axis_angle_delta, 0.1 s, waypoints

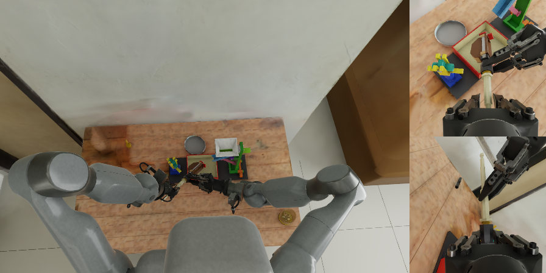R 401 39 141, 33 91 -24, 50 4 86, 25. L 358 88 163, 30 -31 -90, -67 -75 3, 26. Camera 48 -18 1272, 44 -2 -90, -4 -100 0

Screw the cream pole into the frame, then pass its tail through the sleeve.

right position: 0.6 -0.5 -0.4; rotation: -0.84 -0.31 -0.45 1.0; gripper: 0.0
left position: -0.1 0.1 0.1; rotation: -0.73 0.68 0.03 0.6; gripper: 3.0
